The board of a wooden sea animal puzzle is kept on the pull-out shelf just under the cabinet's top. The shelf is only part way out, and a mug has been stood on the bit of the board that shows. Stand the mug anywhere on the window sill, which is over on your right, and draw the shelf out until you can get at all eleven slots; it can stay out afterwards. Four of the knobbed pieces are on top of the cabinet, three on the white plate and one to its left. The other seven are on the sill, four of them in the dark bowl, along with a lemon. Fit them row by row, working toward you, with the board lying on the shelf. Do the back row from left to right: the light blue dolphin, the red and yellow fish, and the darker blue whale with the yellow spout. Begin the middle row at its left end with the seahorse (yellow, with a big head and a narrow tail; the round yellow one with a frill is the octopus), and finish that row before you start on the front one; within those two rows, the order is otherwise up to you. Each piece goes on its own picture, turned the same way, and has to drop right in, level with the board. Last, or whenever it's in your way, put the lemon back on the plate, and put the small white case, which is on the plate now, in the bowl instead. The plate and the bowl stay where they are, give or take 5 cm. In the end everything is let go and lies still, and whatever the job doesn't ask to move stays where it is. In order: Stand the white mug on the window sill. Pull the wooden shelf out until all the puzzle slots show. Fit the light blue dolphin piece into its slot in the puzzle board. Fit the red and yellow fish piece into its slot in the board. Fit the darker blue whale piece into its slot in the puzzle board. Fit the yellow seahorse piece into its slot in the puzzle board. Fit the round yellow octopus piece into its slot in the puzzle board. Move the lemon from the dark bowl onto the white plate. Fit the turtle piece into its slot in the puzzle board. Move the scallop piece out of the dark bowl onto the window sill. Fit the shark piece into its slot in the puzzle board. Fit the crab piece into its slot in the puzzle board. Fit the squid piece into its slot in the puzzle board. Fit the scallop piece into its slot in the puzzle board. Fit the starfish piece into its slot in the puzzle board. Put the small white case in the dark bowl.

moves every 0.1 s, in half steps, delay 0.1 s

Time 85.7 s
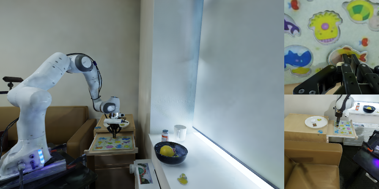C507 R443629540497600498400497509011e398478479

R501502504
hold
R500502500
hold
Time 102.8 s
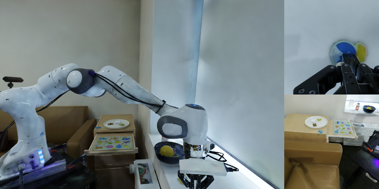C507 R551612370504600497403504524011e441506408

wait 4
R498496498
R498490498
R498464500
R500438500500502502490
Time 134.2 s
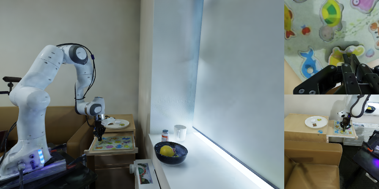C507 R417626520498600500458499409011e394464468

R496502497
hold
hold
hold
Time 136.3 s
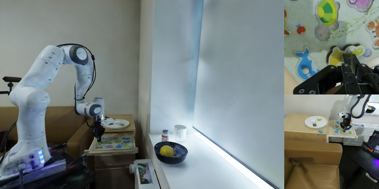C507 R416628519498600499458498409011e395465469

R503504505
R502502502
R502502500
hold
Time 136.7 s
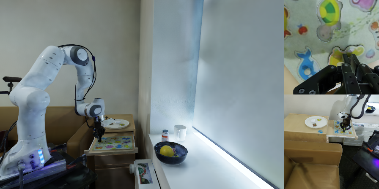C507 R416628520498600499458499409011e395466470

R500502498
R500504498
R500504498
R500506498
R500508498
R500508498
R500508498
R500508498
R500508498
R500508498
R500508498
R500508498
R500506498
R500502498
R500498498
R500494498
R500488498
R500484498
R500478498
R500480498
R500482498500502500490
R501482496
R501482496
R501482496
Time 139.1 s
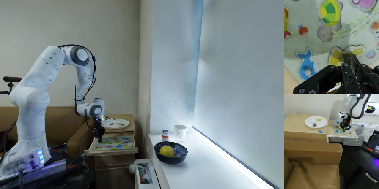C507 R417629520498600500458499409011e395466470

R501482496
R501482496
R501484496
R499486494
R495490491
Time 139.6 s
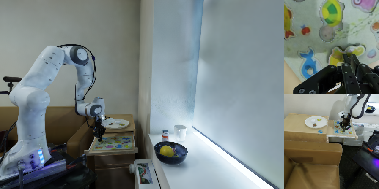C507 R417627521498600501457500410011e395465469

R493494489
R493498491
R495500495
hold
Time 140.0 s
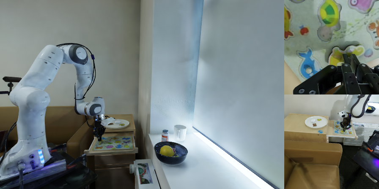C507 R417626520498600500457499410011e394464468

hold
hold
R499500504
R499500504
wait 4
R502502502498500498490
R501500504499500494490
R501502504
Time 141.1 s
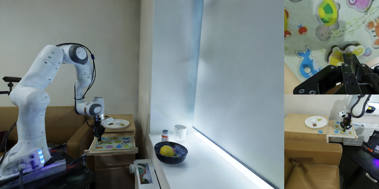C507 R416626520498600500457499410011e394464468

R501502504
R504502503
R508504501
R508504501
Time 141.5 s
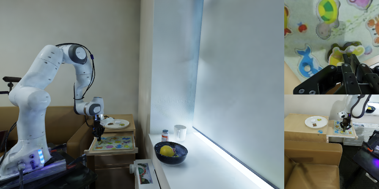C507 R416626520499600499457499410011e393464469

R506506501
R503506505
R501508504
R501508504
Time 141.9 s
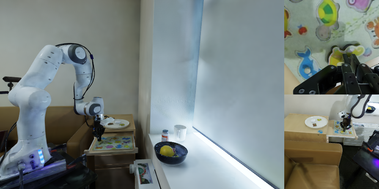C507 R416626520500600498457499410011e392464469

R501510504
R501510504
R501512504
R501512504
R501512504
R501514504
R501514504
R502514502
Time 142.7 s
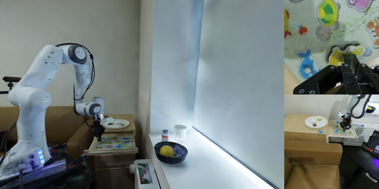C507 R416627520500600499457499410011e392464470

R502512502
R502508502
R502506502
hold
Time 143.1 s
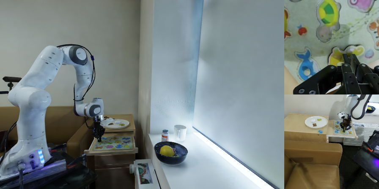C507 R416628520501600499457499410011e393466471

hold
R500500500
hold
R500502500
R500504500
R500506500
R500506500
R500506500
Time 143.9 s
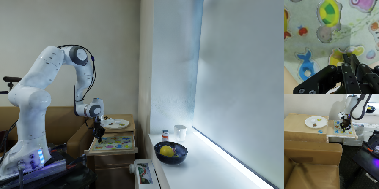C507 R417629520501600499457500410011e393466471

R500504500
hold
hold
R500502500500500502516
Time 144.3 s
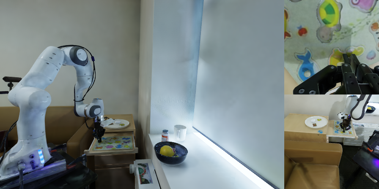C507 R417629520501600499457500410011e393466471

R500502500500500502516
R498502500500500502516
R498500498500500502508
hold
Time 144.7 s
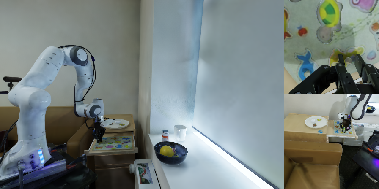C507 R417630520500600499457499410027e394467472

hold
hold
hold
hold
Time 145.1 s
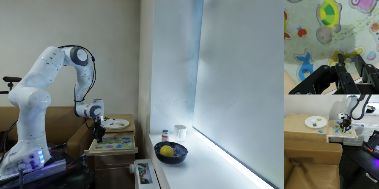C507 R417630520500600499457499410027e394467471

hold
hold
R500474500
R500452500
R517426537500498498500
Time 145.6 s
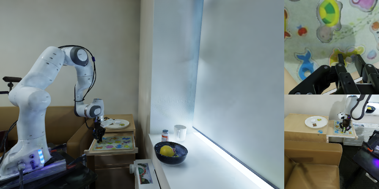C507 R416629521500600500457500410027e394466470

R535408571502496498500
R553406612502494498500
R564412636502492498500
R570426651504492499500
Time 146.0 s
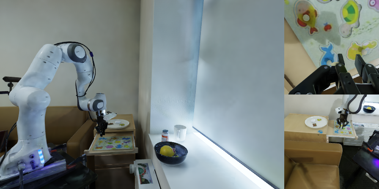C507 R422618532501600501459502409027e393463467

R569440657504492499500
R568454663504492501504
R570466667504492501500
R571476673504492501500
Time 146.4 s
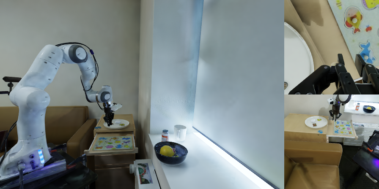C507 R434604557504600505463506407031e394466470

R572482678504492501500
R572500680504492503500
R572514682504492503500
R562546662504494503500
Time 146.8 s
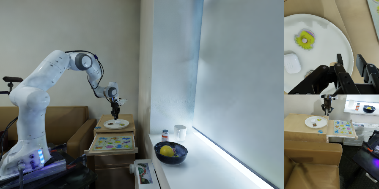C507 R444598577505600508467509406031e398476477

R551572644504494501500
R530584605
R514586577
R503560549
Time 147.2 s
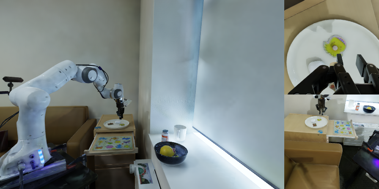C507 R452605594505599510468511406031e402494486

R497534534
R495512523
R491502519
R490502515
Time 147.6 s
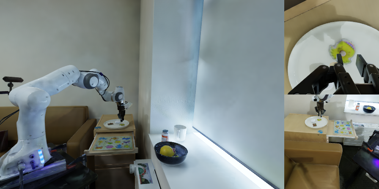C507 R454610598505599510468511406031e403503489

R486506512
R488508511
R493510505
R500506502
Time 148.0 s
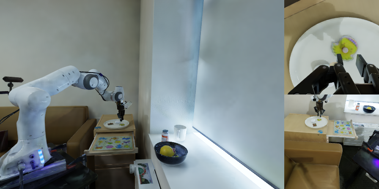C507 R451611599504599510469511405031e402504490

R504502499
R505498497
R502496498
hold
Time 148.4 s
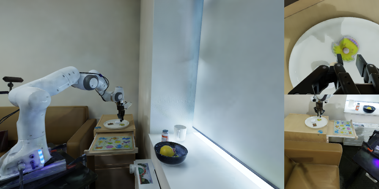C507 R452611599505599510469511405031e402505490

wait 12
R500508498
R504518499499500504500
R504528499
R508538503
R509540507
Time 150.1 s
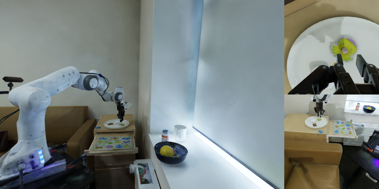C507 R452613598503600509469509405031e402506491

R511540510
R512536514
R512530514
R512524516
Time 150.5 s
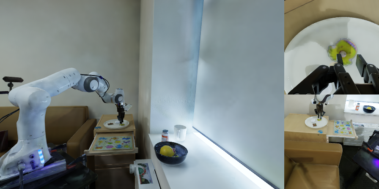C507 R452617598503600508469508405031e402509491

R510522514
R510518514
R510514514
R510512514
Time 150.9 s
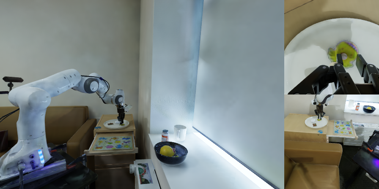C507 R452618598503600508469508405031e402511491

R508512513
R509512511
R509512511
R507510509504500501470
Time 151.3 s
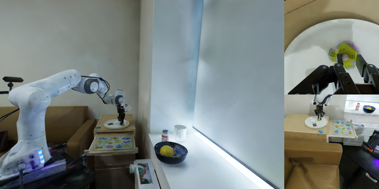C507 R452619599503600508469509405031e403512491

R505508509502500502470
R503504506502500502472
R501500504502500502481
R498498500500500502489
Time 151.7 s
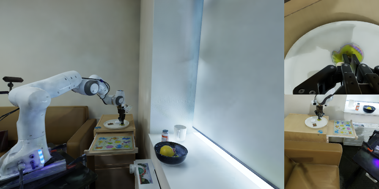C507 R453620600503599510469510405011e403514492

R496498497500500502489
R496498497500500502489
R496498497
R497498495
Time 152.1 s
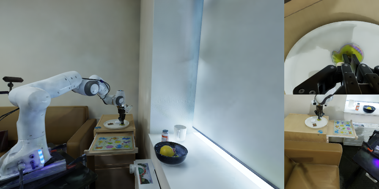C507 R453620600502599510469510405011e403514492

R499498496
R499498496
R499500496
R499500496
R499498496
R499498496
R499498496
R499498496
R499498496
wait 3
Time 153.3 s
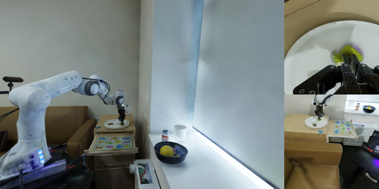C507 R453620600502600510469510405011e403514491

hold
hold
hold
R501500504
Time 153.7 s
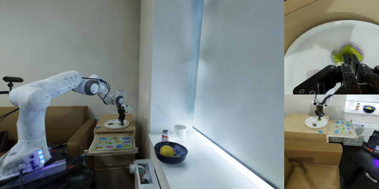C507 R453620599502600509469509405011e403513491

R501500504
R501500504
R501500504
R501500504
R501500504
R501500504
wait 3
R502496502
R502490502
R500468498500510500490
R501446494498518502490
R499430464497554506490
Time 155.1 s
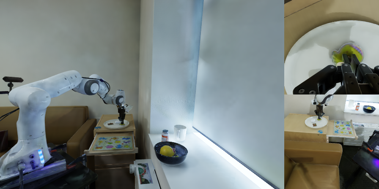C507 R453618600502599510468511406011e403512491

R495422431494586511490
R494440400492608515490
R494456382490618515490
R493480378490622515490
